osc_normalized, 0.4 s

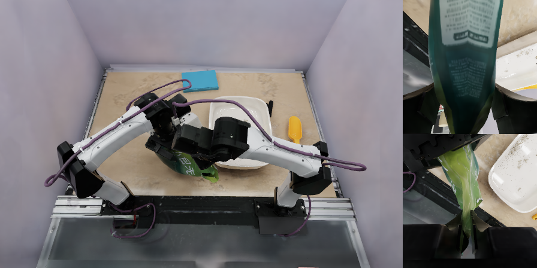R 94 7 283, 41 26 -87, 62 -78 6, 9. L 160 90 208, 6 -4 -100, 87 -48 7, 73. Camera -179 9 929, 49 0 -87, 1 -100 0

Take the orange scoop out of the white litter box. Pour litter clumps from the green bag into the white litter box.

[0.007, -0.012, 0.001, -0.004, -0.021, -0.014, -0.09, 0.003, 0.002, -0.003, 0.006, -0.001, 0.006, 0.25]
